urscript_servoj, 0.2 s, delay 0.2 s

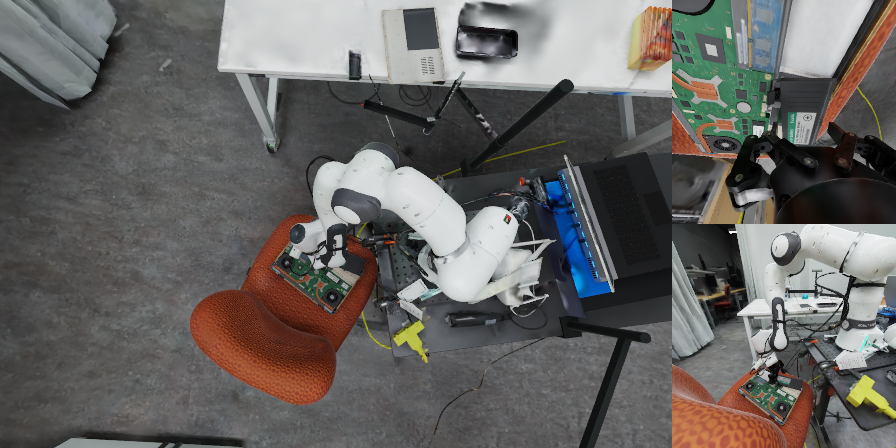R joints -43 67 16 -118 -41 155 -139, 347 -97 -231, -32 17 -93, -53 -85 3, 88. Camera 356 32 1213, -3 -18 -98, -99 14 0
servoj([-0.7496, 1.1650, 0.2759, -2.0518, -0.7197, 2.7055, -2.4333])
rq_move(0)

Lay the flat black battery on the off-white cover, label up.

servoj([-0.7101, 1.1903, 0.2389, -2.0359, -0.7511, 2.7474, -2.4047])
